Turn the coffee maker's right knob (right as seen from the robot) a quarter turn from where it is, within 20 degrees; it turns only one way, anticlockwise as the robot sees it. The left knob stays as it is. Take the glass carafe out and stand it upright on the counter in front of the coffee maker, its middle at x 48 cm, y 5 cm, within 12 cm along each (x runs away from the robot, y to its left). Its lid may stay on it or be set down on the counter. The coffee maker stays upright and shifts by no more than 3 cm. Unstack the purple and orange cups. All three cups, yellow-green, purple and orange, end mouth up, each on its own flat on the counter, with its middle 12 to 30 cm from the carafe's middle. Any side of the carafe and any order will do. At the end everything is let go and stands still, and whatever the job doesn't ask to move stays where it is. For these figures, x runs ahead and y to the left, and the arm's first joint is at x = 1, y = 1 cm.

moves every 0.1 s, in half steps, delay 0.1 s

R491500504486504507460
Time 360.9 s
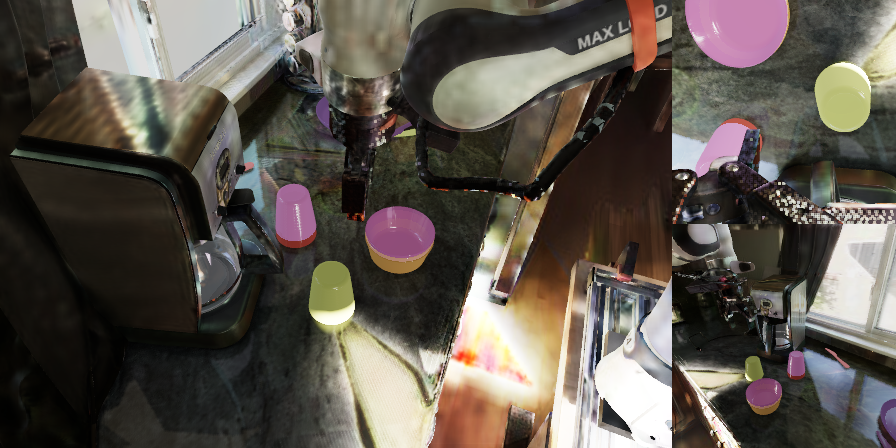C545 R508614375502599517484517403088e623522340

R480500510471508514460
R472500516461512521460
R469500524456512524460
R467500523454512525460
R466500521453512528464
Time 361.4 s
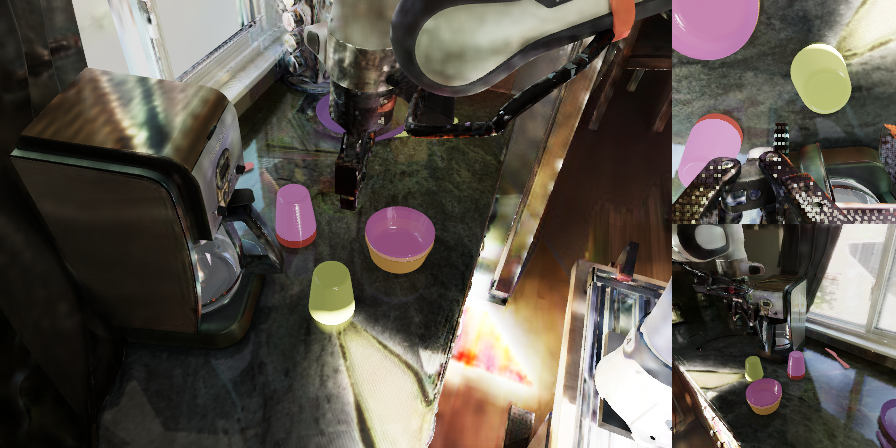C545 R505614376493600499476497403053e623522342

R462498519455510527473
R462498519455510527482
R461498517455510527491
R458496519455512527500
R456496520455512527500
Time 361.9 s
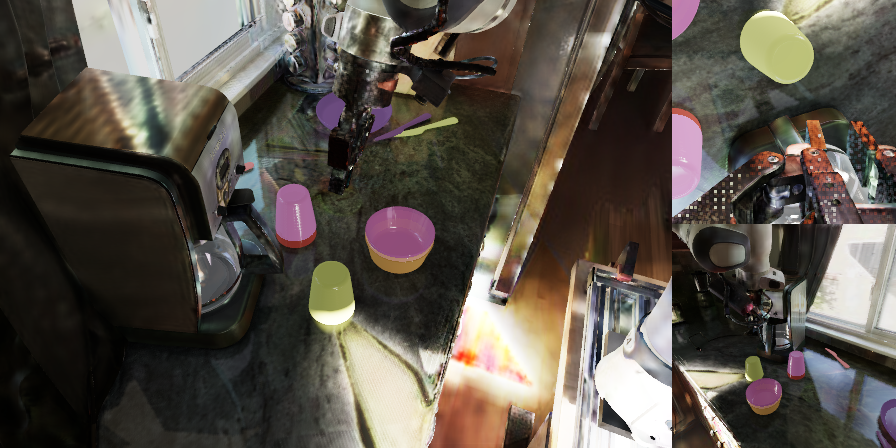C545 R500614380476592471471464411021e620522347

R454494520455512527500
R454492520455510527500
R456490520455510527500
R456490520454510525500
R457488521454510525500
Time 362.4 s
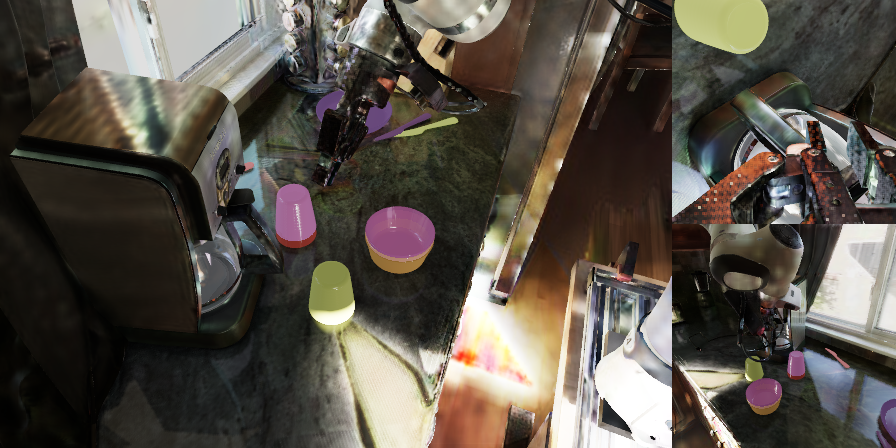C545 R494614383457575450471436429021e615523352

R457488521453510528500
R458488523453510528500
R458490528455510527500
R460490531455510527500
R460490531456510528500
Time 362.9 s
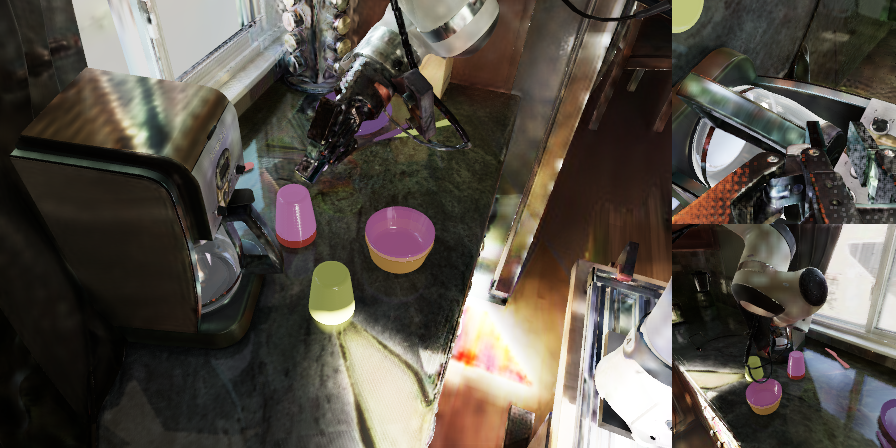C545 R488613385442550435477414454021e607524357

R461492533456510528500
R469494527470506520500
R470494526471506519500
R471490523473506518500
R471486523472506520500
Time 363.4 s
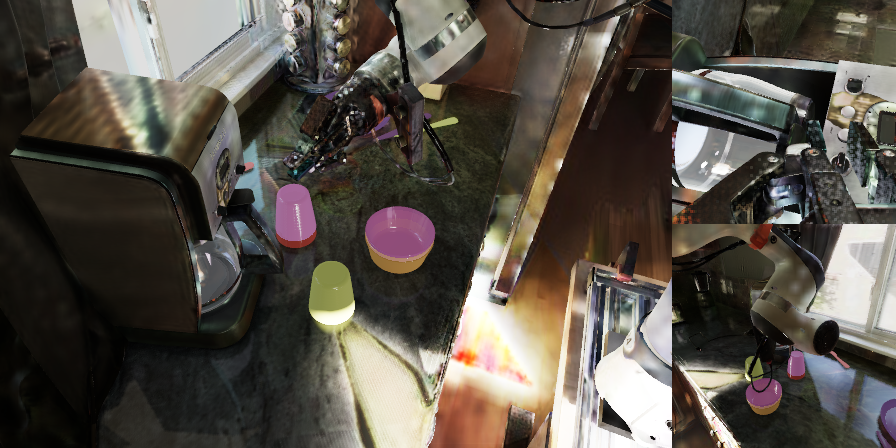C545 R483613388432525431487403478021e597528363

R477490525474508520500
R477492525474508520500
R478492524475506517500
R479492521478506515500
R485492519486502512500
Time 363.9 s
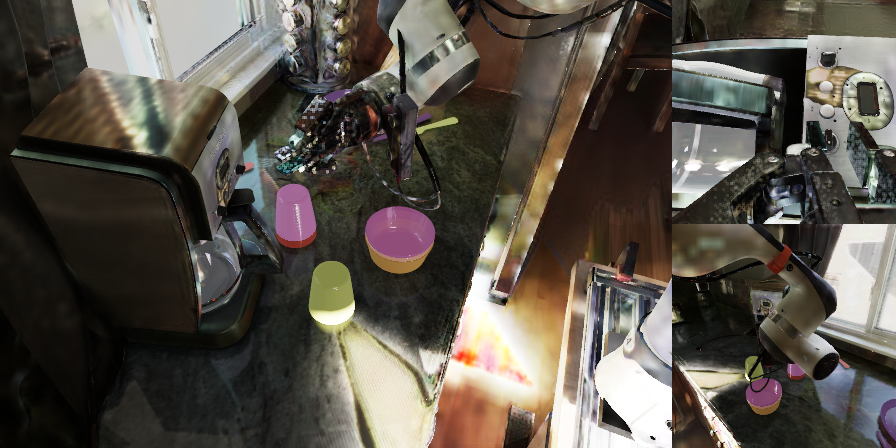C545 R480612390427507432495400495021e591531367

R487492515493500508500
R490490512496500506500
R491488509498500505500
R493488508
R494488505
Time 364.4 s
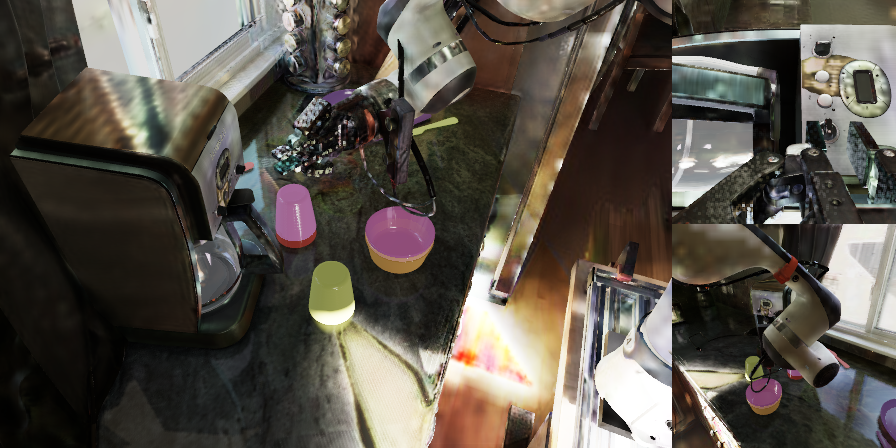C545 R479612392426502433498400500021e588533369

R496492504
R496496504
hold
hold
hold
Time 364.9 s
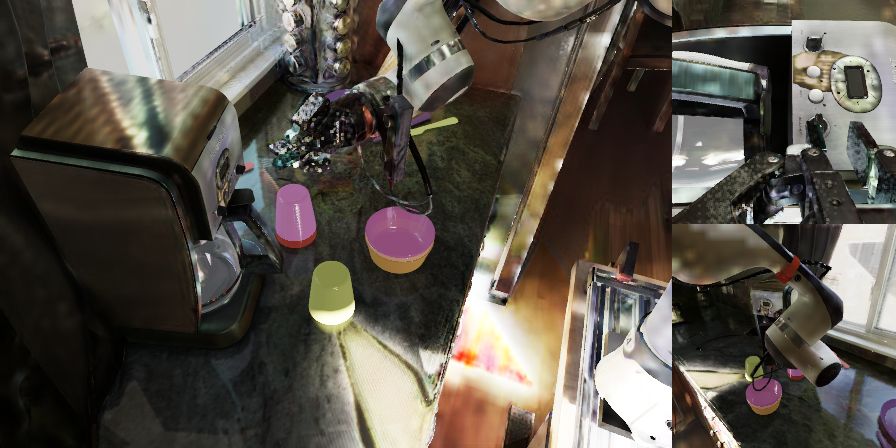C545 R478611393426500433499400501021e588533369

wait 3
R487500487
R475500477500498500500
R467502469
R464504469
R465508475504498498500
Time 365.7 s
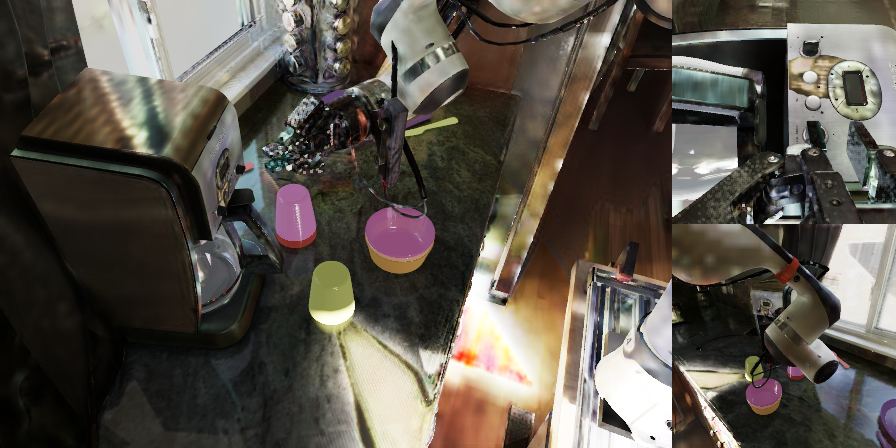C545 R475610390427498432501400502021e587534369

R471510481
R473510486
R474512488
R476510487
R476510487
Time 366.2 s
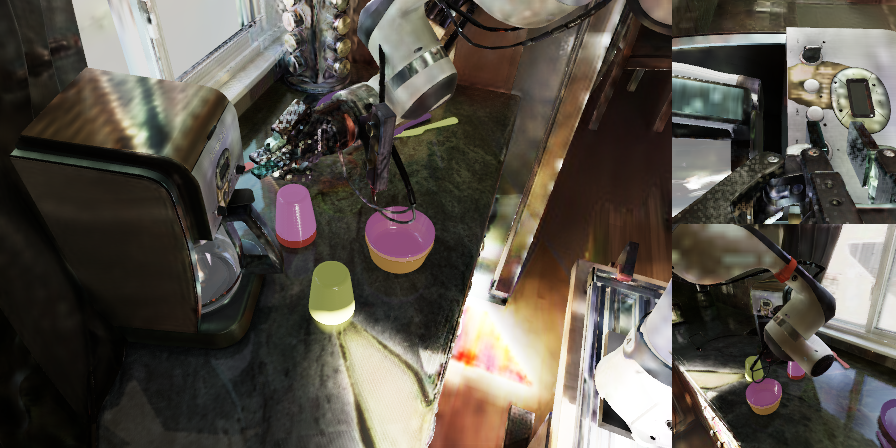C545 R471610386428498430502400502021e585534368

R479510490
R486510494
R489510496
R491510500
R491510500
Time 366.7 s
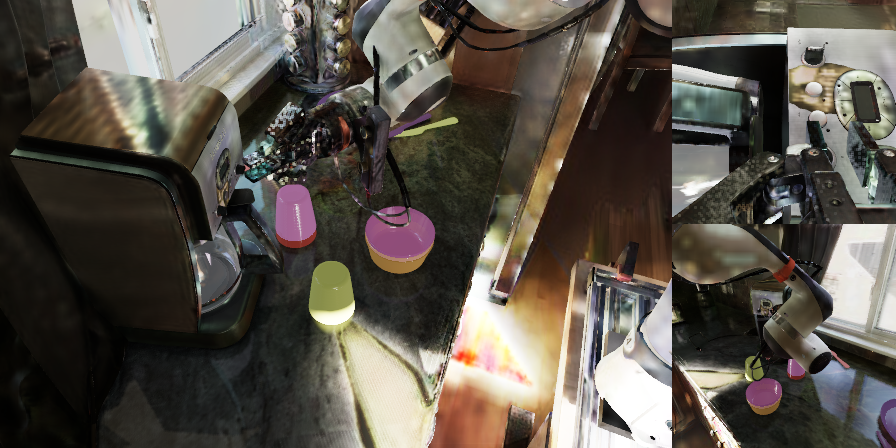C545 R470610384428498430502400502021e584534368

R491510500
R493508499
R496504497
hold
hold
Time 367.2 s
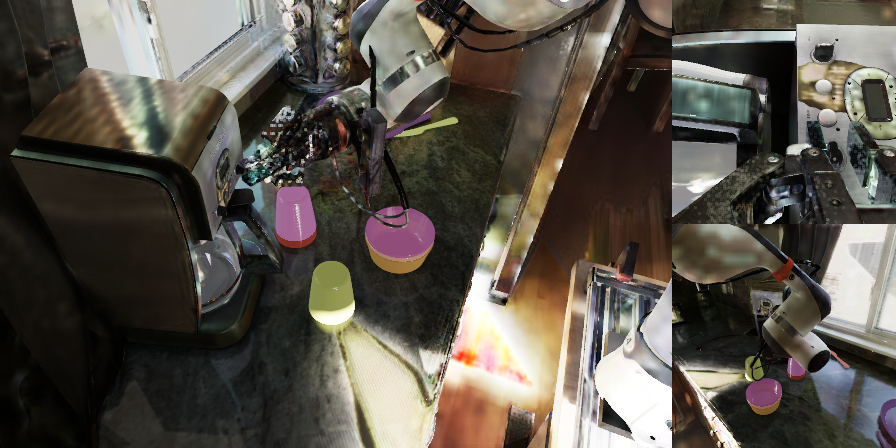C545 R468611384428500431500400500021e584534368

R502498504
R504498503
hold
hold
hold
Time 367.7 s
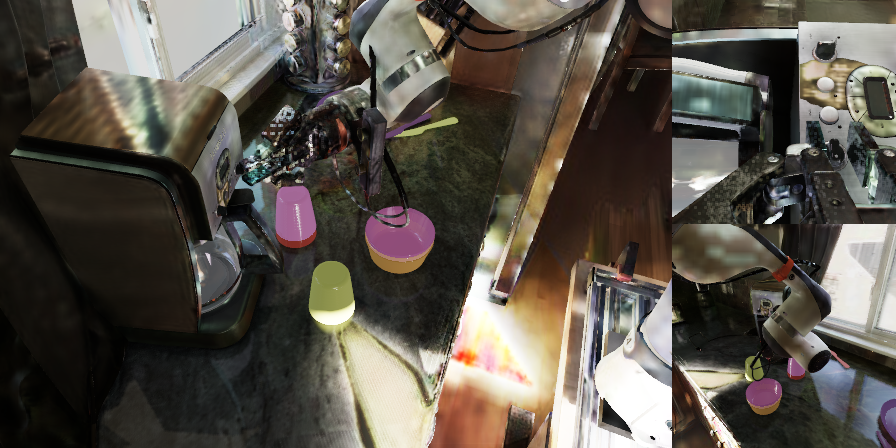C545 R468612385427500431500400500021e584534368

hold
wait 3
R503498501499500498479
R503498501499500498479
R503500501514500497482
R503504501531500496491
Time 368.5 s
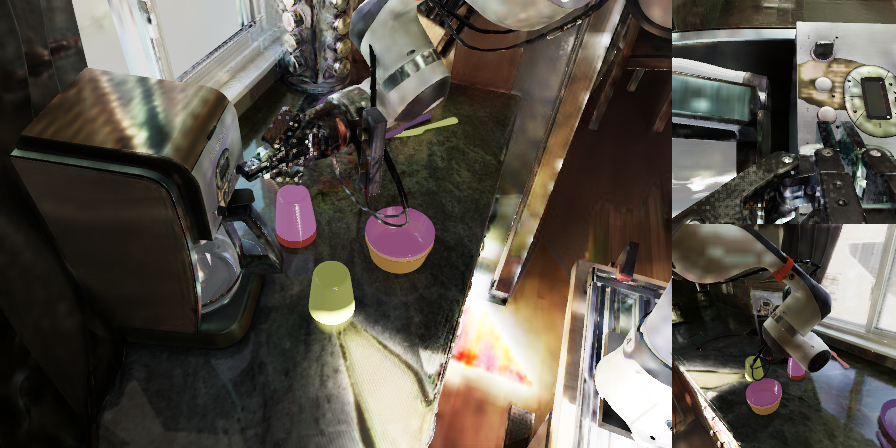C545 R468611384427500431500400499008e585534367

R503506501546500493493
R503506501556500492493
R503508501559500493493
R501508502560500495493
R501508502560500495493
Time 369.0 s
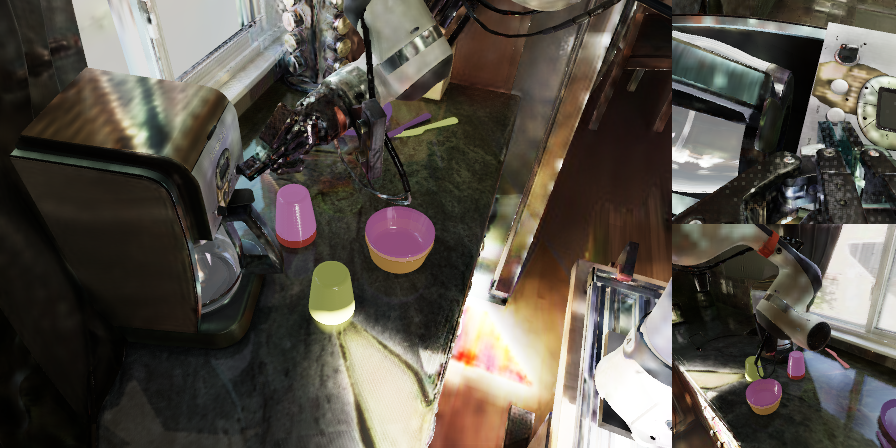C545 R468611385428521434496404474007e591530363

R501508502560500495493
R502508504561500497493
R502508504561500497493
R502508504561500497493
R502508504563500496493
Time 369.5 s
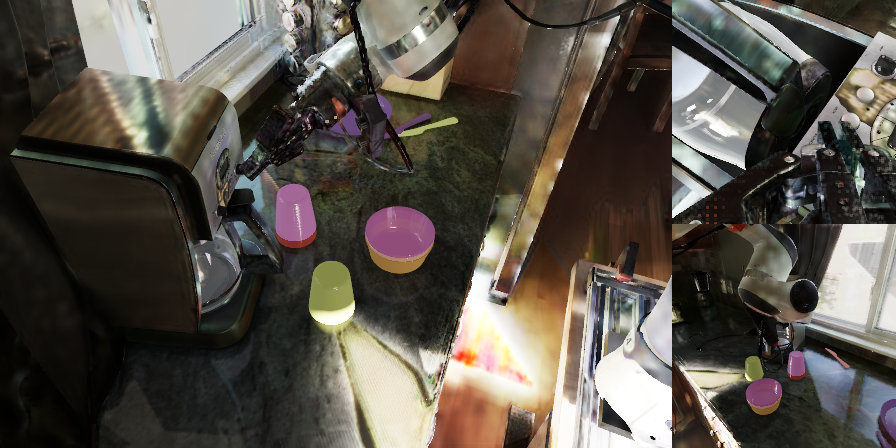C545 R468612385430546445492419442007e599526357

R502508504563500496493
R502506504563498496493
R503506505561498497493
R503506505560498495493
R503506505560498495493
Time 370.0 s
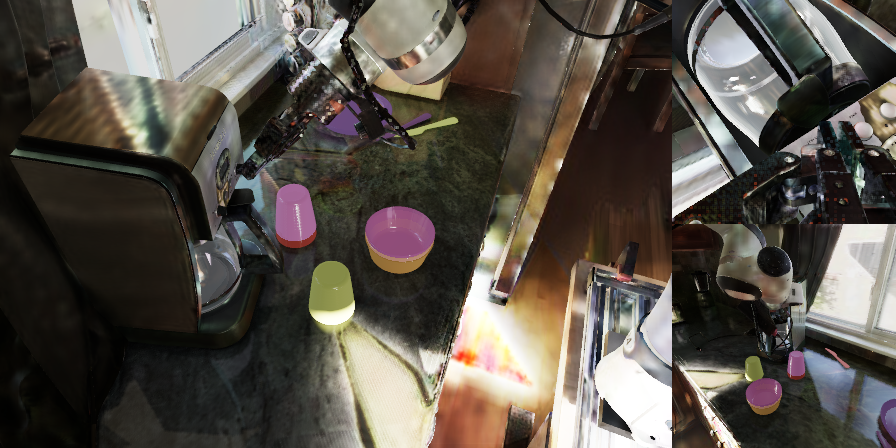C545 R468612385431564466489445417007e606524352

R503506505559498493493
R503506505559498493493
R503506505559498493493
R503506505559498493493
R503506505559498493493
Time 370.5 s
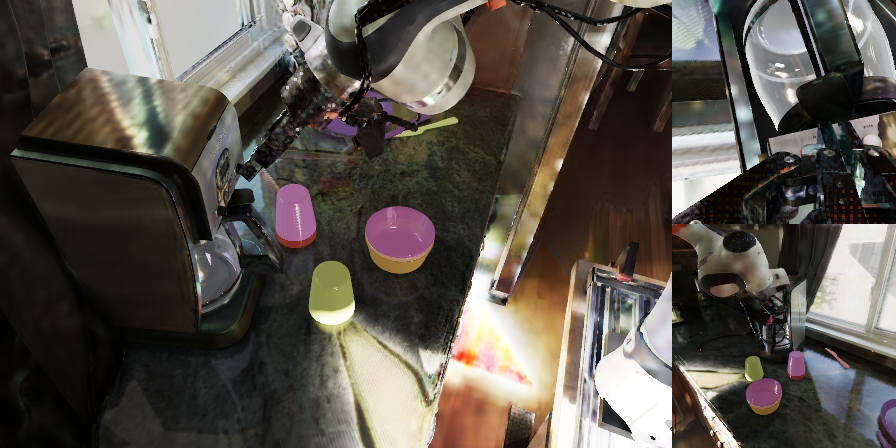C545 R468613386434575491488478403007e609523349

R503506505542498495493
R502504504525498497493
R502504504511496499493
R502504504506496499493
R502504504506496499493
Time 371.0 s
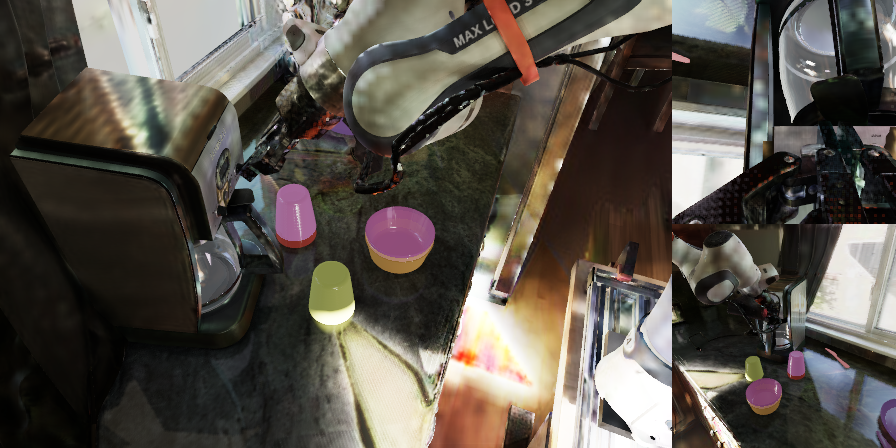C545 R469613386436577506487497401008e610523347

R502504504506496499493
R502504504506496499493
R502504504504496498493
R502504504
R502504504
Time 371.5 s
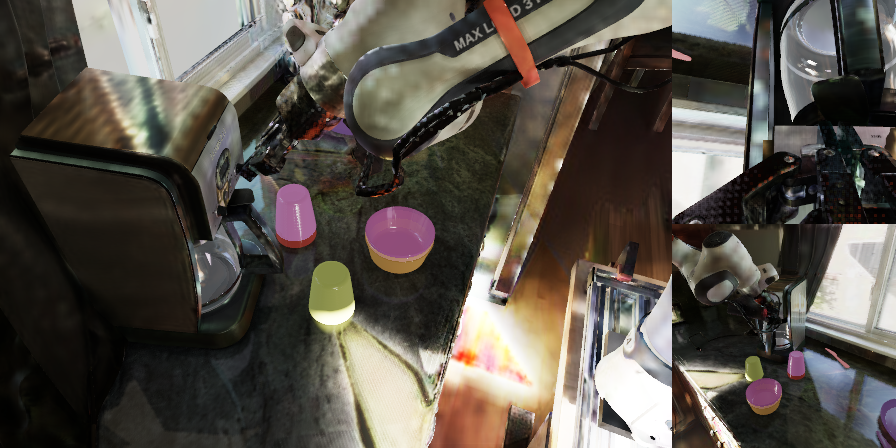C545 R469613386436576507488499401008e609523347

R502504504
R502504504
R502504504
R501504502
R531500500499500498525
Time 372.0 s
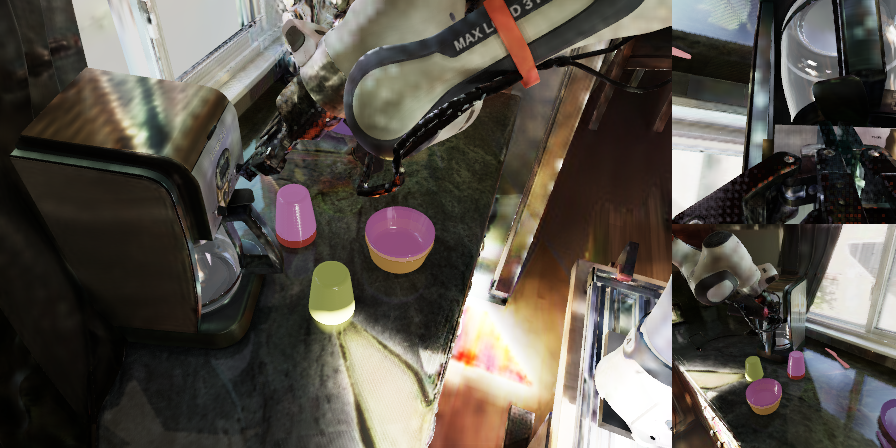C545 R469613386436576507489500401008e610523347

R562496498499498498525
R577492498499498498524
R580504509498494496515
R574520519496490497506
R563532529494490496500
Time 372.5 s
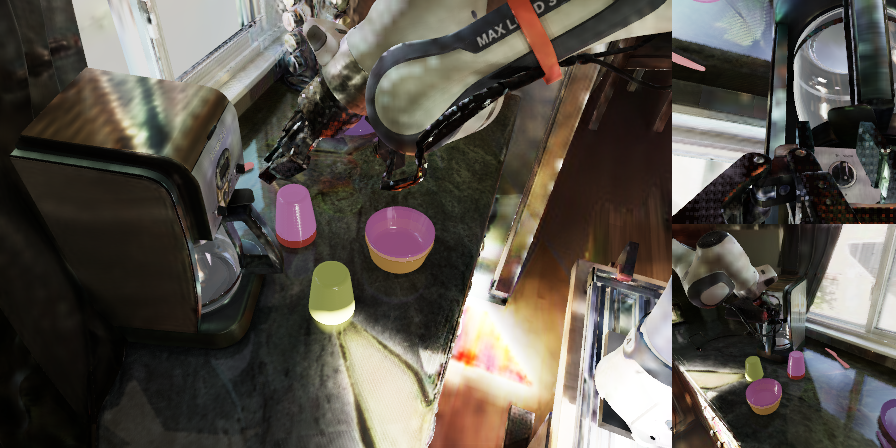C545 R477614390437577508490503400033e615522347

R547544537494488496500
R533552539494486496500
R522554540494486496500
R515560544494486496500
R508560547496486496500
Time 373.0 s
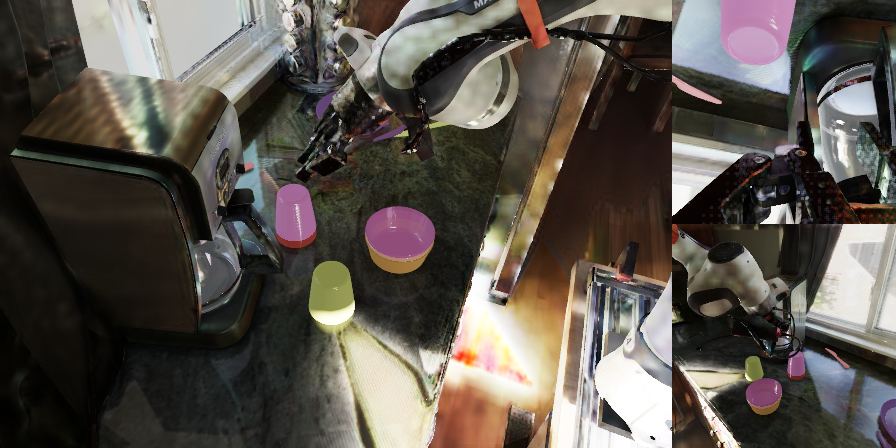C545 R488623401440580503498502400033e616522350

R502556548496486497500
R491538536496490500500
R487532529496492500500
R484526521496492500500
R483522520496492500500
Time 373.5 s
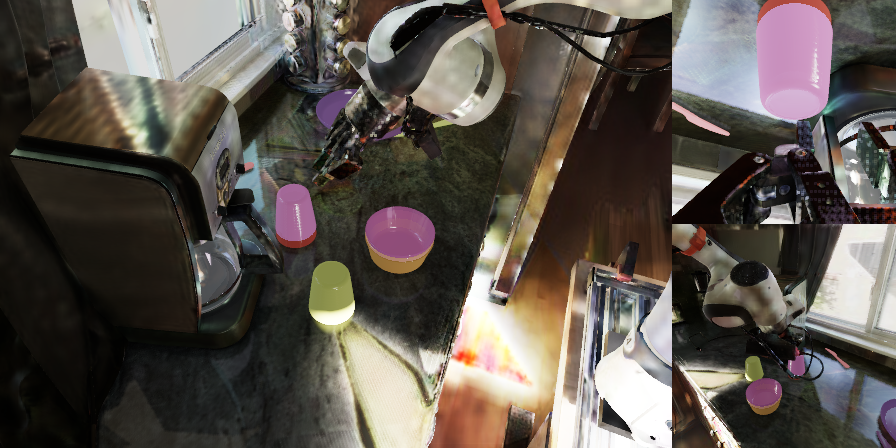C545 R492633410442581498505502400033e610523353

R485520519496494500500
R484516517
R484512512
R483510511496498502500
R485508510
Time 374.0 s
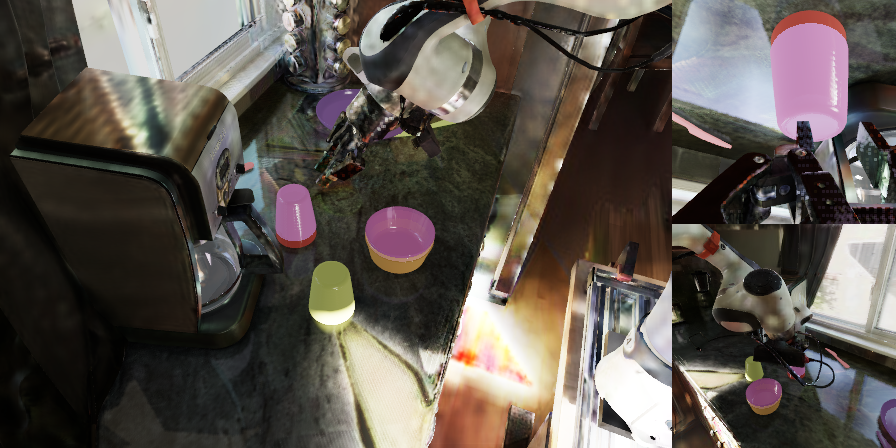C545 R493637414443582496509502400033e606524355

R485508510496498502500
R485508510
R485504505
R484500504
R482496500
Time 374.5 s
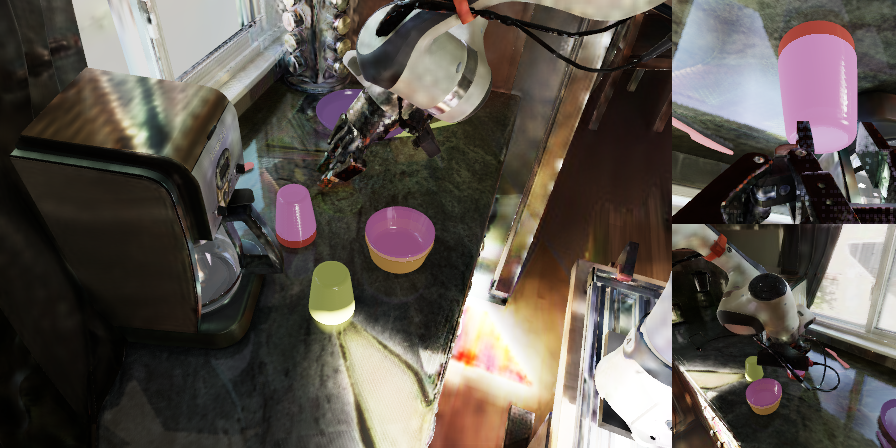C545 R494640416444583496510502401033e604525356

R481494498
R483494497
R483494497
R486496498
R490498498
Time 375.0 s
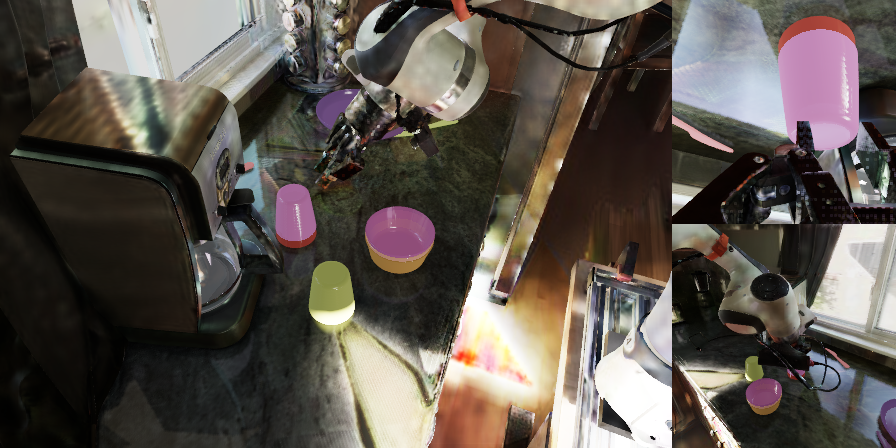C545 R493639416443582495510501400033e603525356

R492500497
R496502497
hold
hold
hold
